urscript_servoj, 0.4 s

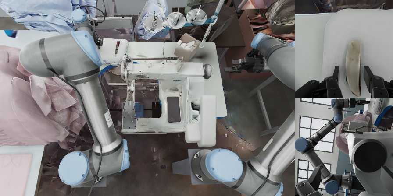R joints -118 -136 -79 -145 152 -101, 486 -428 225, 0 100 0, 17 0 -99, 87. L joints -75 -136 -84 -39 87 17, 764 338 59, 19 0 -98, -5 -100 -1, 40. Camera -14 11 997, 39 -1 -92, -2 -100 0
servoj([-2.0633, -2.3783, -1.3856, -2.5234, 2.6524, -1.7601]) # right
rq_move(1) # right
servoj([-1.3034, -2.3806, -1.4609, -0.6877, 1.5204, 0.2944]) # left
rq_move(140) # left

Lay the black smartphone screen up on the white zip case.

rq_move(0) # right
servoj([-1.3035, -2.3709, -1.4546, -0.7093, 1.5204, 0.2944]) # left
rq_move(0) # left
